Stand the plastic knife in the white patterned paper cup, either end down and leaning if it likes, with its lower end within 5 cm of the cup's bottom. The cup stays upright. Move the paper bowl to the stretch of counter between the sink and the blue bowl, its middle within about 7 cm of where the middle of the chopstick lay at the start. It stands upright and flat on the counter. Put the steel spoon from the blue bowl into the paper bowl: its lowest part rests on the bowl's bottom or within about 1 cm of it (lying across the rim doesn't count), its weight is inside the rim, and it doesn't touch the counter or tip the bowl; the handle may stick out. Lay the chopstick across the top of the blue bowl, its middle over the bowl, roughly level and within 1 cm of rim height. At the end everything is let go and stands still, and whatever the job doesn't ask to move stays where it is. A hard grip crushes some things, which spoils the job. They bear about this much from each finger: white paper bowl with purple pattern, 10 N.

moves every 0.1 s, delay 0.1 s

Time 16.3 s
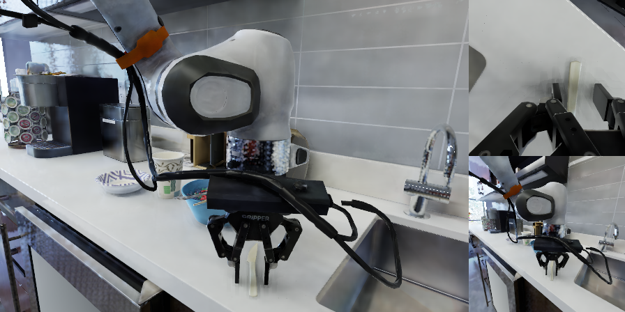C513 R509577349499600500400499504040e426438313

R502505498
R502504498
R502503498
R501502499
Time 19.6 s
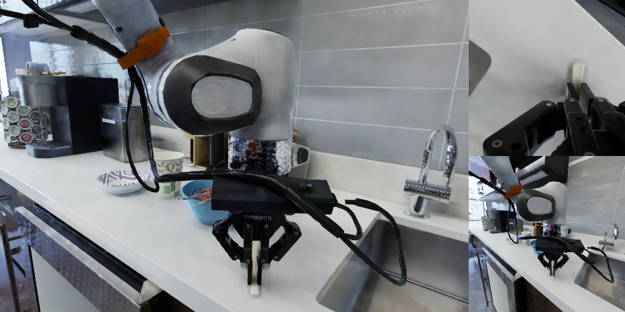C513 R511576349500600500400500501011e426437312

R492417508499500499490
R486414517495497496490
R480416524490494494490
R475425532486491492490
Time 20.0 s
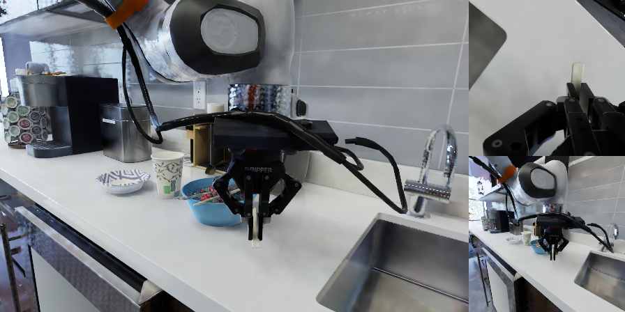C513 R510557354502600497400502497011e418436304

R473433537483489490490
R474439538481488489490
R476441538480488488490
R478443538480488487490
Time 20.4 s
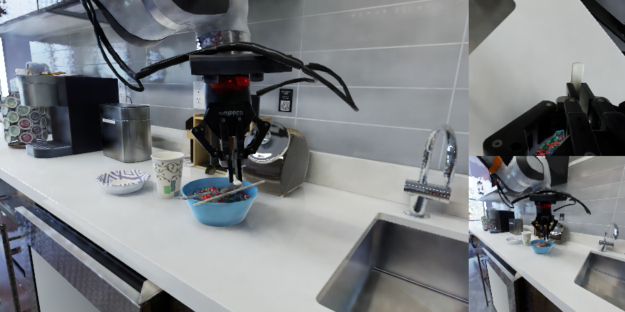C513 R501540367512598484402509481011e411435301

R480444538480488487490
R483450535481490487490
R487457534482491488490
R492465526485494489490
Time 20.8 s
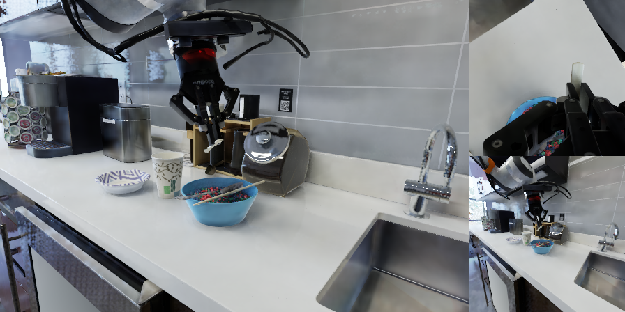C513 R493528380527592470409514462011e409435305

R493469527485494489490
R492470529485493488490
R493473525487495489490
R490474529487494488490
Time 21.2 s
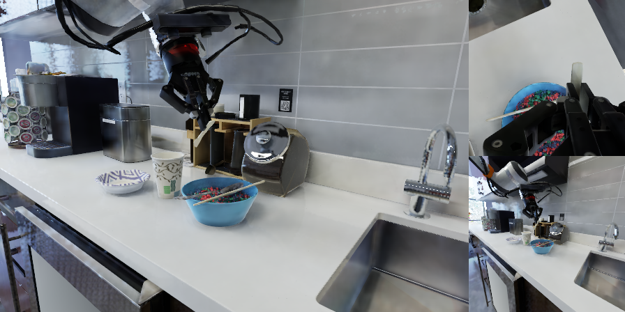C513 R489523389536585463414515451011e411435311

R489475531486494487490
R492476526488495488490
R491476530487495487490
R490476533487494486490
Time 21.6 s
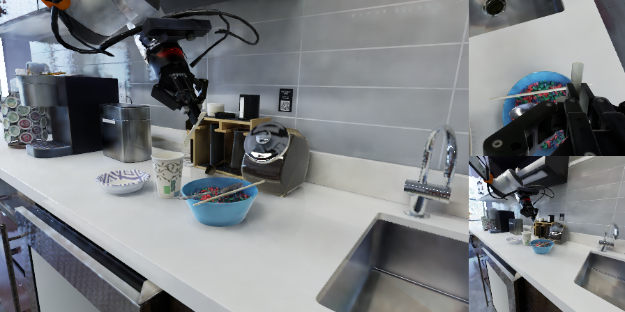C513 R484521399547577457422514439011e412436320

R493476528489495487490
R490476531489494487490
R489474534488493486490
R492474528489495487490
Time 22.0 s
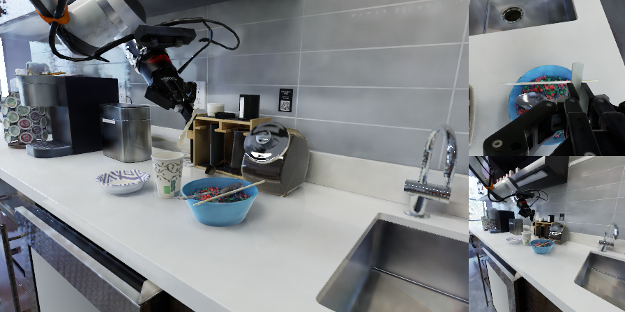C513 R479520409559566454431511428011e414439330

R490473532488493487490
R490473535487492487490
R492472530489494488490
R491473529490494488490
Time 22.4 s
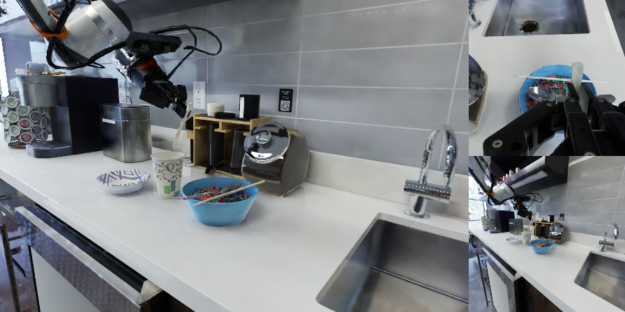C513 R474519419569555453441507420011e415443339

R493472526491495489490
R494471524492496489490
R495471520494497490490
R496472516496498491490
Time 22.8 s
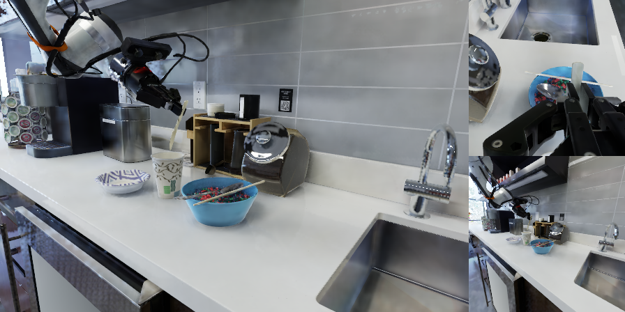C513 R471519426576547454448502415011e414447346

R497472512497499491490
R498471509497499491490
R498471508498500492490
R498471508498500492490
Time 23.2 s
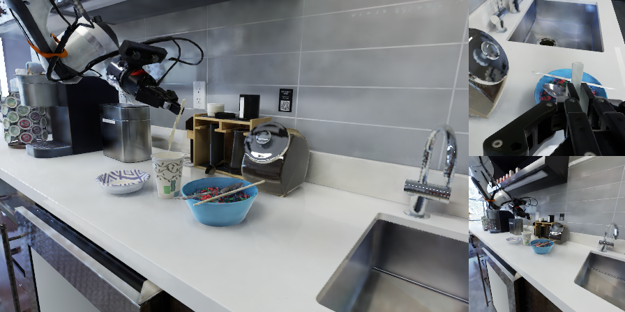C513 R469519431580542456452498412011e414449350

R498471508498500492490
R498472508499500492490
R498472505500500492490
R499473503500501492490
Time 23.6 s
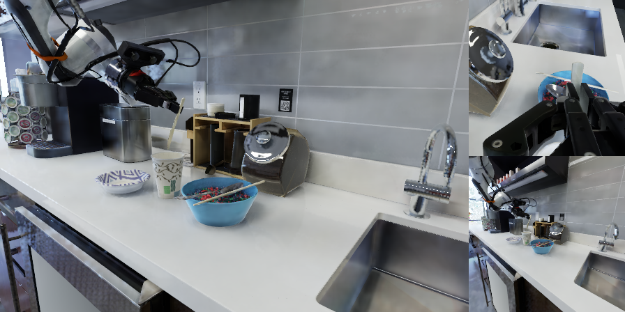C513 R468518434581539457455496411011e413451352

R500472500501502493490
R501472499501502493490
R502472499502503493490
R502472499502503493490
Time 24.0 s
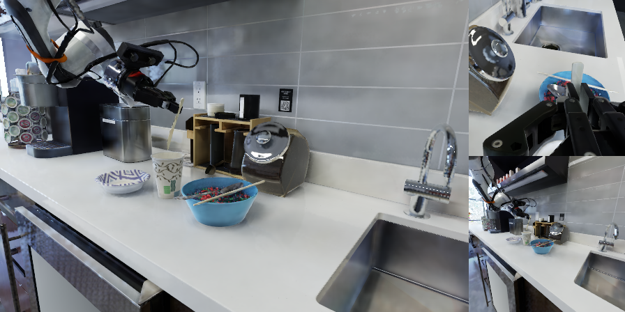C513 R468518435582538457455496411011e413451353

R500477499502502495490
R500485499502501497490
R500492498
R502497497
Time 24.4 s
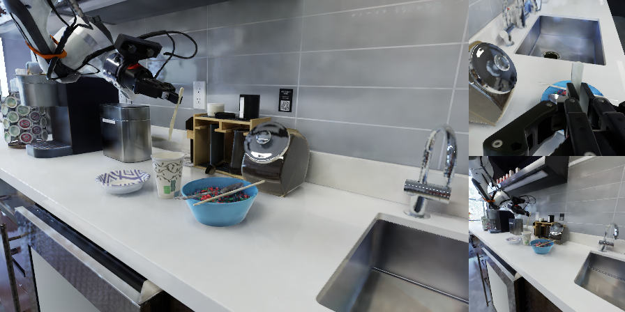C513 R468512435583535456454499411011e412451353

R502499497
R501500497
R500500498
hold
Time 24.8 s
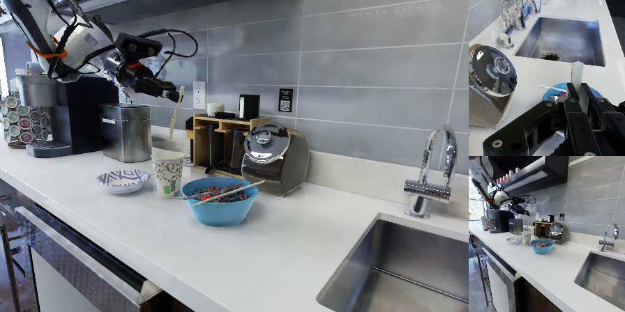C513 R468511435583534456453499412011e412451353

R499501498
R500501498
R500502498
R500502499
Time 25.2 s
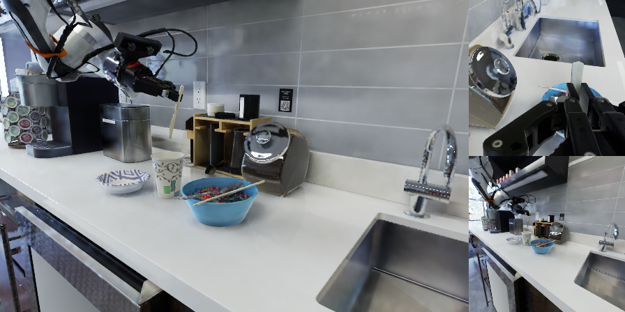C513 R468511434583534456453500412011e412451353

hold
R501502501
R501501502
R501501502
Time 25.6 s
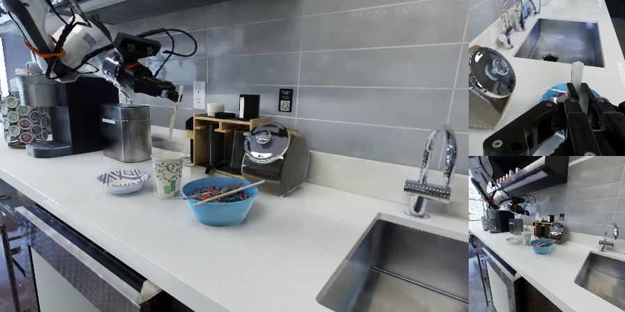C513 R468511434583534456453500412011e412450352

R500501502
hold
hold
hold
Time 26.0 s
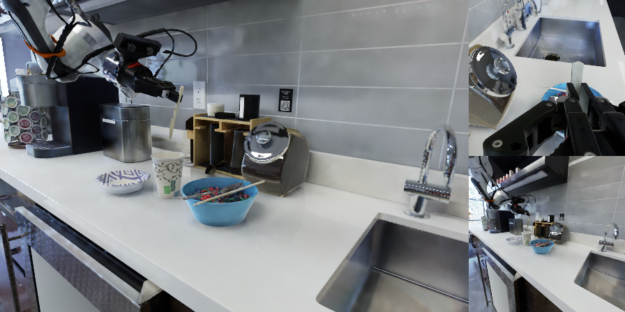C513 R468511434583534457454500411011e412451352

hold
R499512501
R497524501
R495537502
R494547503
R493553504
R492552505
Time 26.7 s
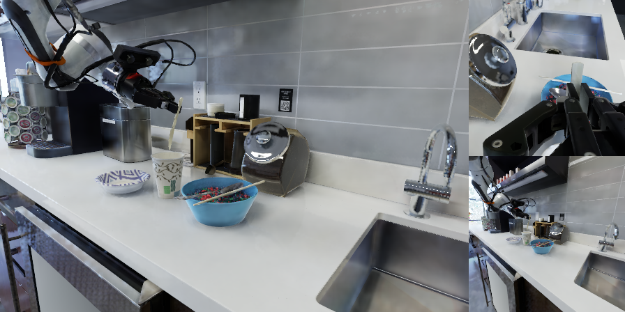C513 R467520435584535457455500411010e412452354

R493539504
R494533504
R495528504
R495526504
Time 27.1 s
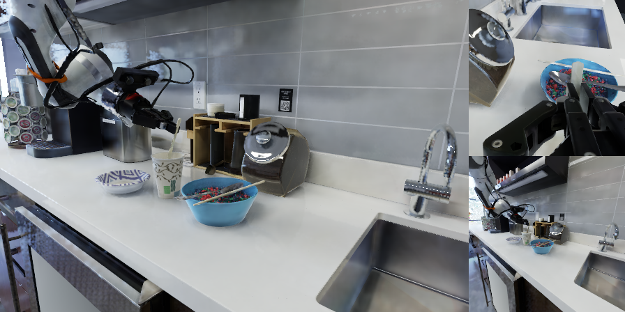C513 R466532435584534457455500411010e413456359

R495524504
R496518503
R496516503
R497514503
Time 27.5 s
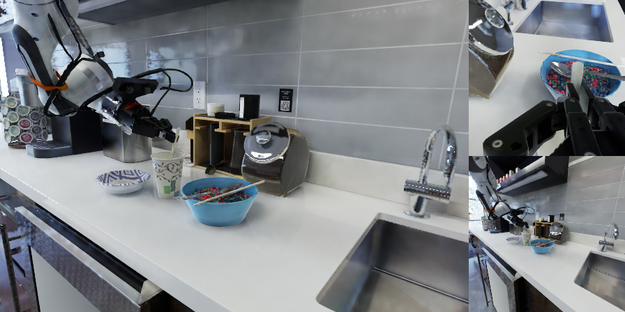C513 R465538436584534457455500411010e413457361

R497514503
R497515503
R496515503
R496515503
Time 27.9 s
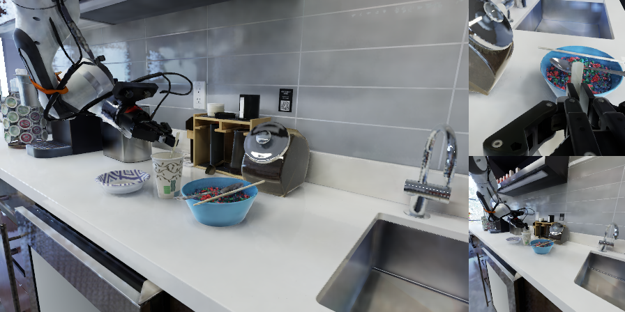C513 R465540436584535458455500411010e413458362

R496512503
R497509503
R498507503
R498505503
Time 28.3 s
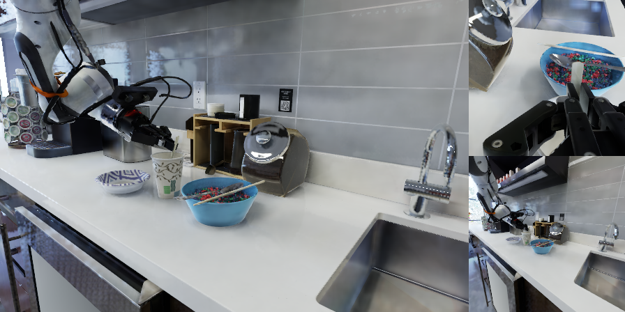C513 R464542436584534458455500411010e413459363

R498504503
R498503503
R499502502
hold
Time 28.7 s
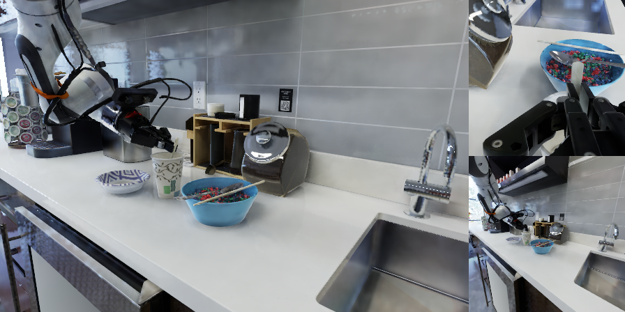C513 R464544436583535457454500411010e413460363

hold
R500498498
R500497498
R500497498
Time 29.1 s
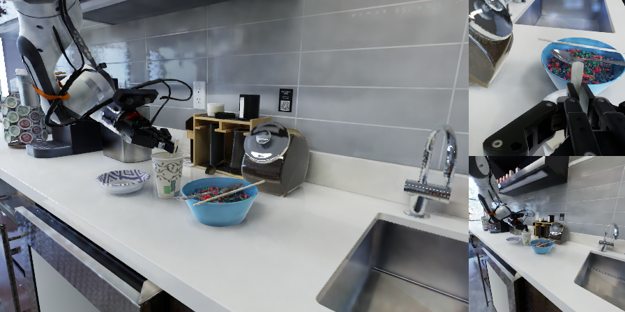C513 R464544437583535457454500411010e413461364

R500498498
R499498498
R499499499
hold
hold
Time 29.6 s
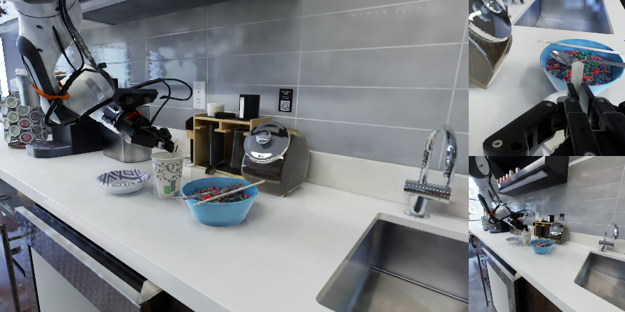C513 R464544437583535456453500411010e413461364

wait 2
R500500499500500500520
R500500499500500500520
R500500499500500500519
R500500499500500500510
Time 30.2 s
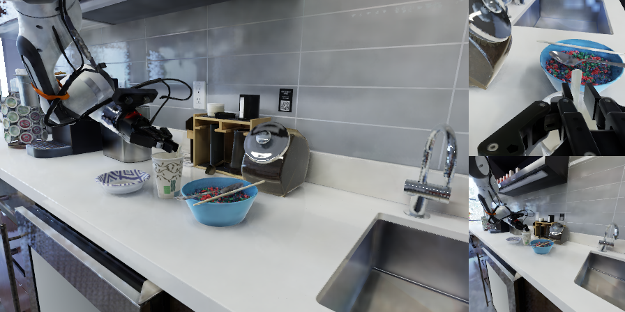C513 R464544437583534456453500411025e413461364

hold
hold
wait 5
R488492506
R476483513
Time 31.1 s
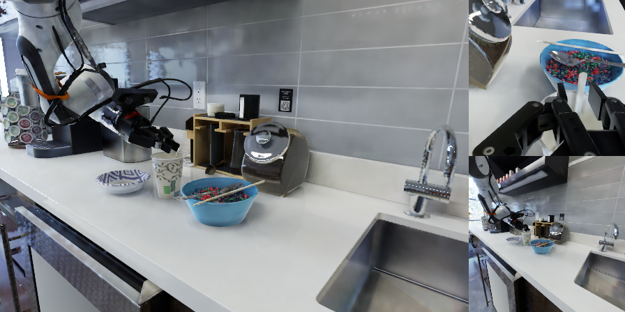C513 R464544436583534456453500412030e413461364

R464479519503503502537
R457478523506505506537
R464485521506505506534
R474494517510508509525
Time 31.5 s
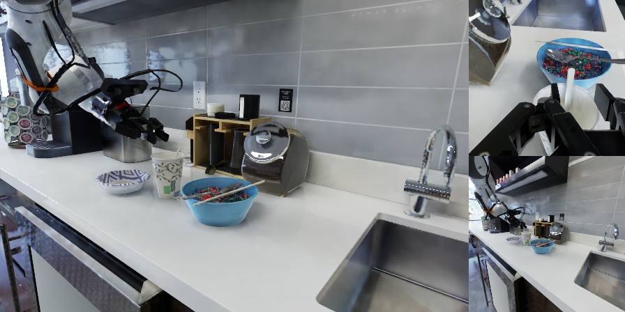C513 R454538440581538456451502413047e410461364

R481504513513511511516
R484509511516514513507
R484510512519515514500
R484511514520515515500
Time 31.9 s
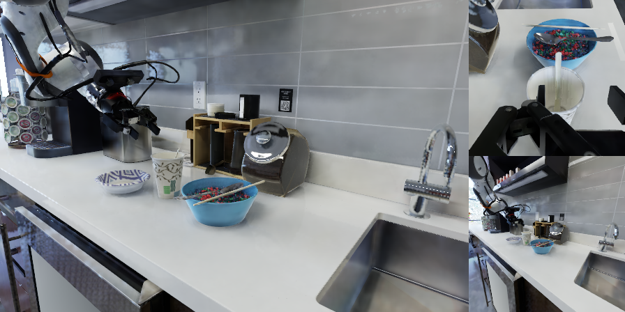C513 R446537441572551453442507419068e409461364

R484509514521514516500
R484507513522514515500
R483505512522514515500
R483504511522514515500
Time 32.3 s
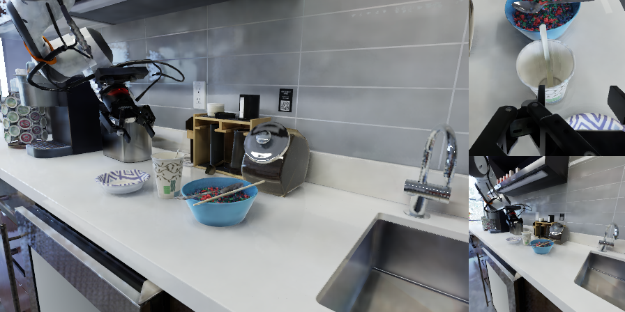C513 R440540444555569454428511431068e412459362

R482505509522513514500
R483506506521513514500
R483506504521513513500
R483509503521514513500
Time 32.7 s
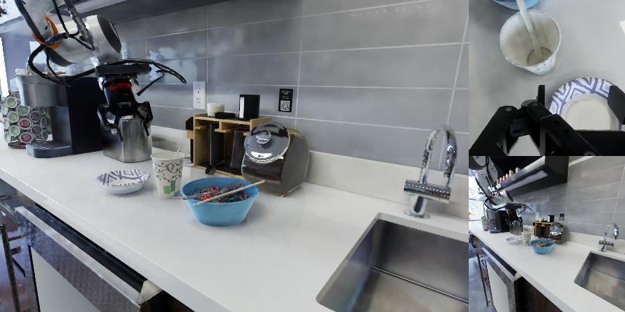C513 R434541448537585463417512445068e415455358

R484512502521514513500
R485522501521514513500
R486530499521514512500
R492525497515510508500
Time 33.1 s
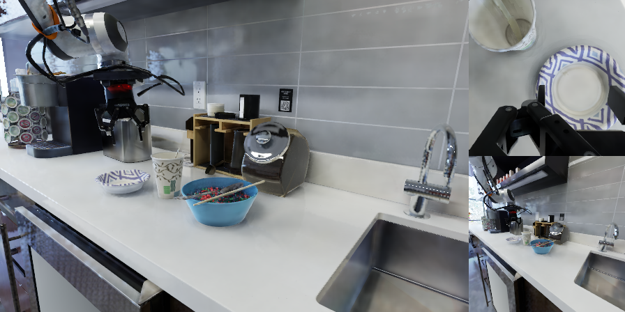C513 R428546450518595476408508461068e417450351

R494524495513508507500
R494522497511507506500
R494520499511506505500
R495518499510505504500
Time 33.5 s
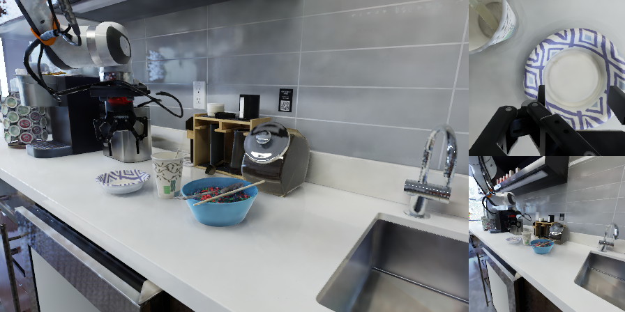C513 R426553450509599485405504470068e418447347

R497513499509504503500
R498510499508504503500
R499507499507503503500
R499506499506503502500
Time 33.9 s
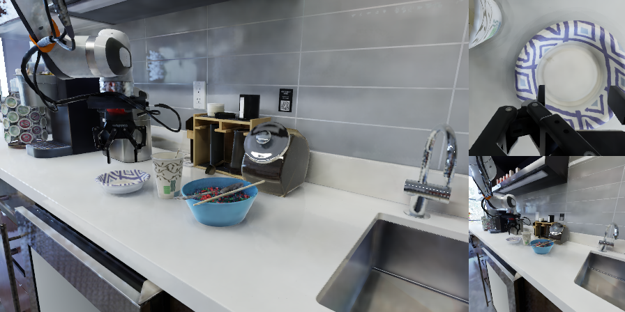C513 R424559450503600492403501476068e418446345

R499506500506502502500
R499506500506502502500
R499506500506502502500
R500503500505501501500
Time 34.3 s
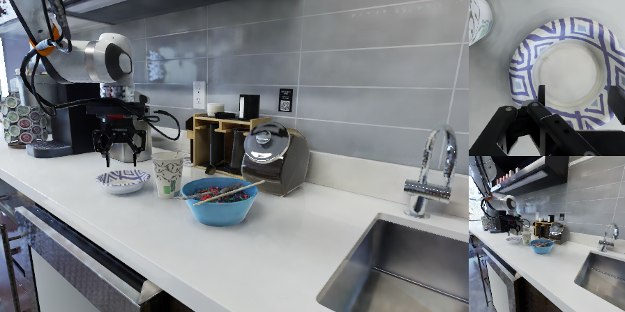C513 R423562451500600496402499478068e418446345

R501500500504500500500
R501497500503500500500
R501496500503500500500
R502496500503500499500
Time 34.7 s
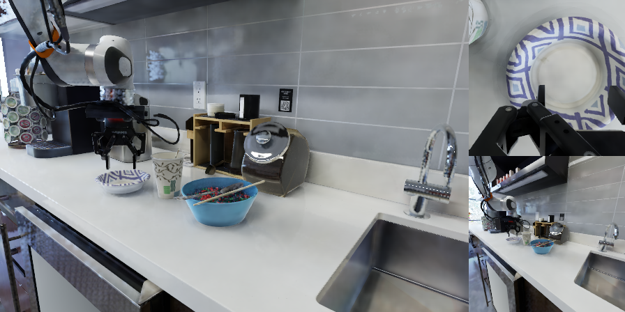C513 R423563450499600497402499479068e418446344

R502497500503500499500
R502498499
R502498499
hold
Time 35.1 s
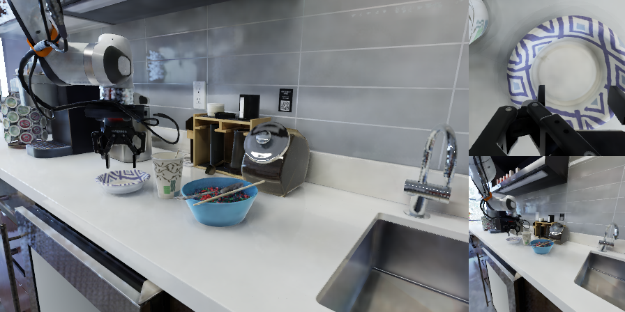C513 R423562450499600499402499480068e418445343

hold
hold
hold
R501501501
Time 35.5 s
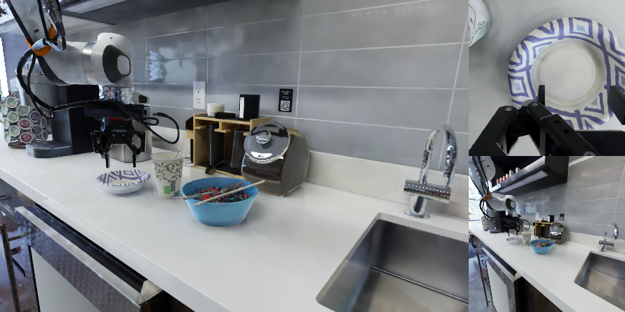C513 R423562450500600500402500480068e418445342

R501501501
R501501501
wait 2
R501515501
R502530501
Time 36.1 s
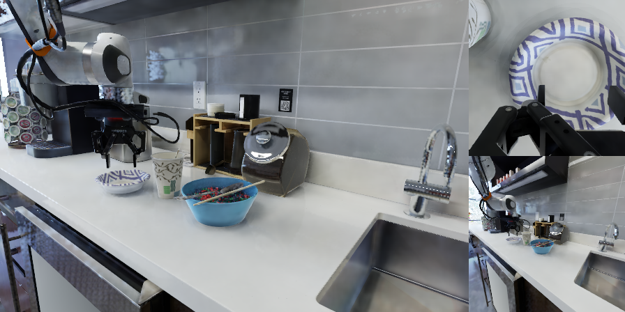C513 R423562450500600500402500479068e418445343

R502537501
R502539501
R501532499500502501500
R501524497501504500500
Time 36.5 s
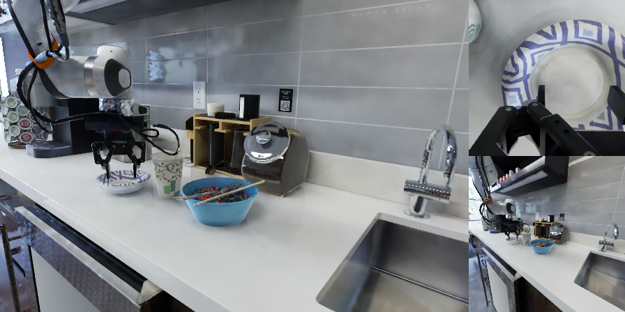C513 R423571450500600500402500479068e420447345

R499513488502510499500
R497506480503516498500
R496501471504521497500
R496496465504523497500
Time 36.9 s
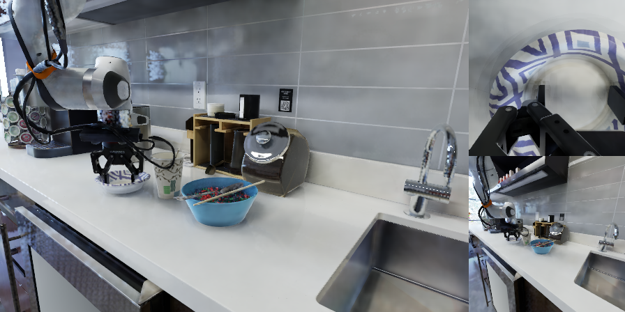C513 R422576447500600502400500490068e420447346

R498493461504524496500
R500492459505524496500
R503493459505525496500
R506494459505525496500
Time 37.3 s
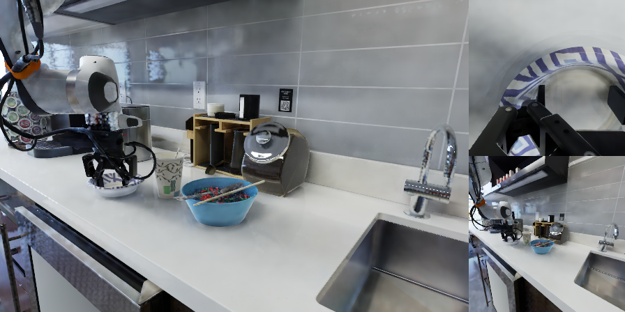C513 R421576438503600506401502514068e416443339

R509494458505525496500
R511494459505525497500
R517494457506523497500
R522494456507521497500
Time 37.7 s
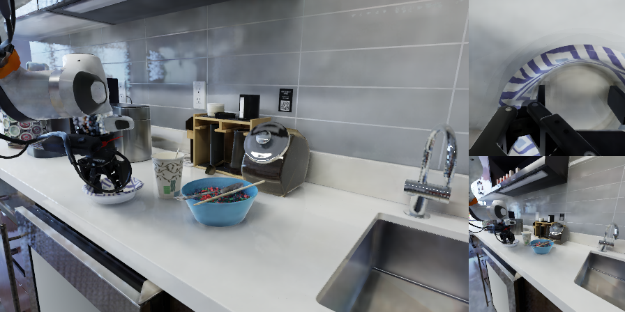C513 R423576427508599509408504539068e413439331

R522494461506517497500
R525494461506514497500
R529494462506513498500
R531494463506512498500
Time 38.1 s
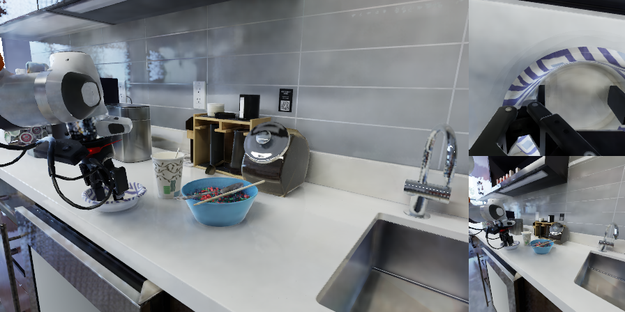C513 R429576416512598513416503554068e410437322

R535494462506512498500
R536494463506511498500
R534494466505510498500
R534494466504507498500
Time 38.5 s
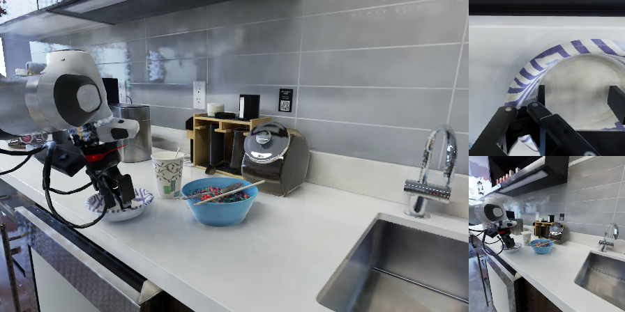C513 R439576406515597517423501564068e408435315

R535495466503505498500
R532495470502503499500
R534495469
R536495469501498499500
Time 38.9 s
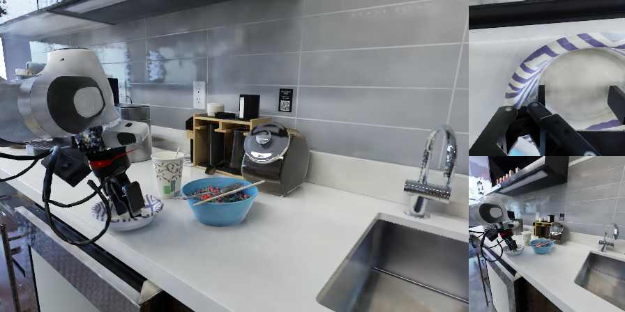C513 R448576397517597518428500569068e407435309

R532495472
R533495471501496499500
R534496469500494500500
R530496473500494500500
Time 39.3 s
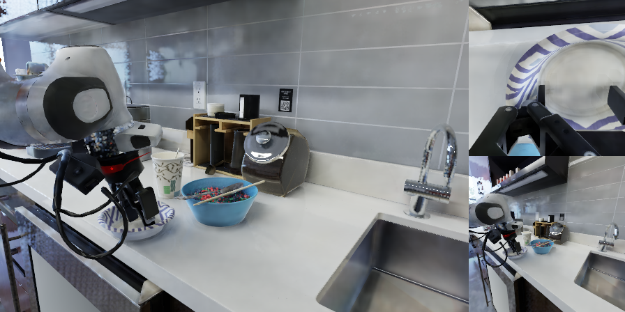C513 R457576388518597518427500568068e408435305

R532496473501492500500
R532496473501489500500
R528497477501490501500
R530497477501487501500
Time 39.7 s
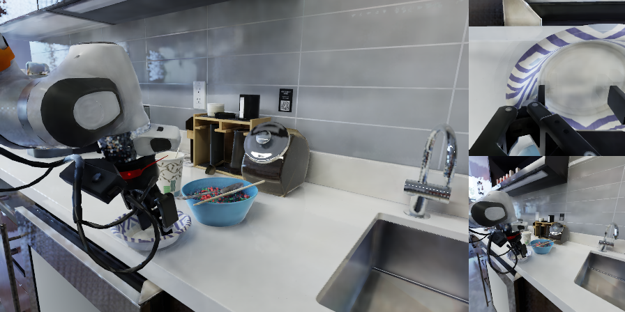C513 R467576380517597519423501563068e410435301

R531497478501484501500
R526497483501485501500
R531497484501483501500
R535497485500479501500
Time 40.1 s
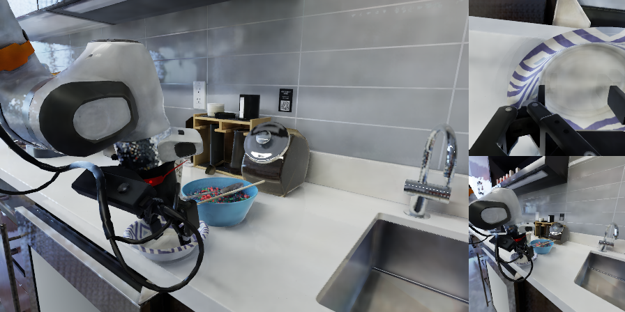C513 R476576372515597522415501553068e414435297

R542497486500476501500
R547497486499475502500
R538498491499481502500
R540499497498486502500
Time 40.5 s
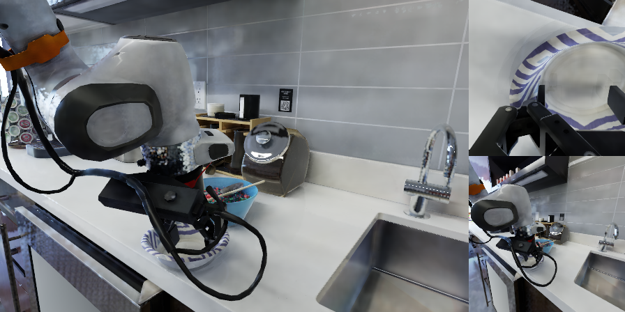C513 R486575367510596526406501535068e419437293

R544500502498491501500
R549502504498493501500e525502532
R551502510497494500500e523502547
R548501515496495500500
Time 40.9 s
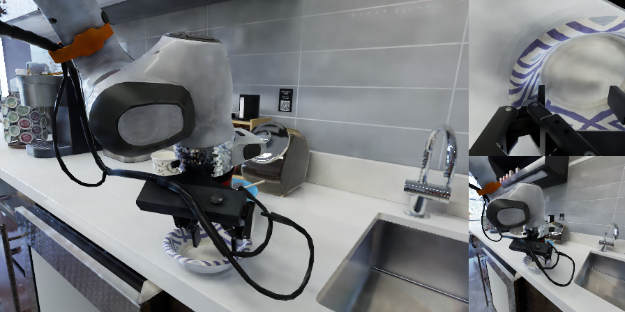C513 R497575367507596528404499527068e425437296

R540500516496496500500
R533497515496497499500
R532494514496497497500
R528491511496497497500e510503511
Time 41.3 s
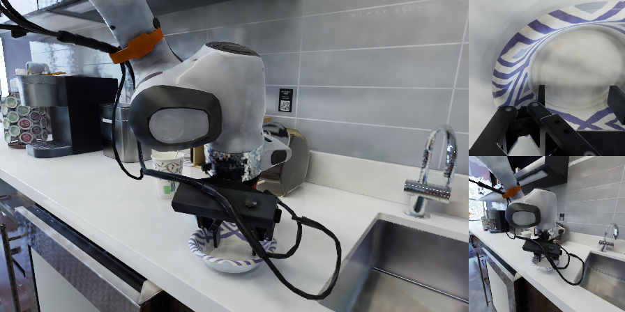C513 R505577371505596527404497526068e430438308

R524492512498497498500
R520494512
R517495513
R516494514503500502500
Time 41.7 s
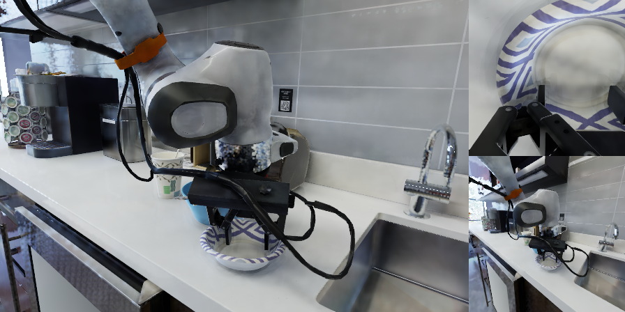C513 R510576373507597523403502524068e432439310

R516494514503500502500
R517493514
R517493514
R515494512
